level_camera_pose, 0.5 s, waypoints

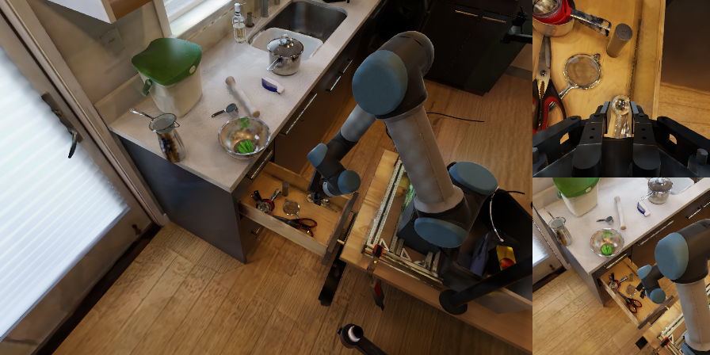R 209 1019 651, -23 88 42, 38 -32 87, 22. Camera 853, 0 81 58, 100 0 0
R552755413477588542538468587022

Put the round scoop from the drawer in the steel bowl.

R555774413482591539548474584022
